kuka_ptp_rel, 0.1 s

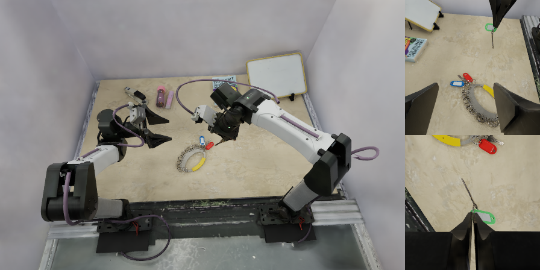R joints 41 91 87 -65 -7 -32, 249 -82 195, 17 32 -93, 96 -28 8, 2. L joints -1 79 32 47 79 0, 285 132 212, 16 -99 -2, -99 -16 1, 74. Camera -149 13 879, 52 -2 -86, -4 -100 -1

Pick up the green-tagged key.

R: PTP_REL {A1 0.04, A2 -0.01, A3 0.06, A4 0.00, A5 -0.02, A6 0.07}
R: GRIP(0.0)
L: PTP_REL {A1 -0.01, A2 -0.06, A3 0.03, A4 -0.10, A5 -0.02, A6 -0.01}
L: GRIP(74.9)
